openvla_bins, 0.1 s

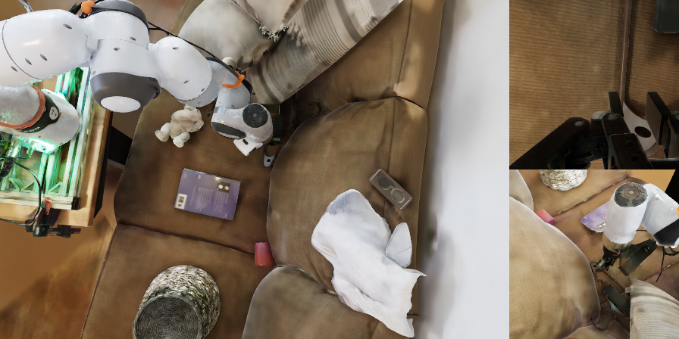R 32 -94 1234, 10 15 98, 99 5 -11, 24. Camera 1406, 0 -15 -99

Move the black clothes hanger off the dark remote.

128 128 128 128 128 128 70
